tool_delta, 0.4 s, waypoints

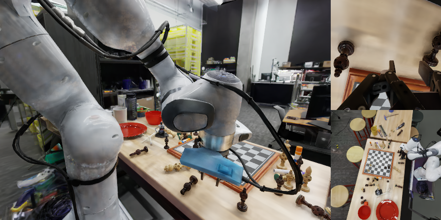R 141 335 439, 6 95 29, -87 -9 49, 41. Camera 391, 0 24 97, 100 0 0

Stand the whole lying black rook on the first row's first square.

R506568493512556521501
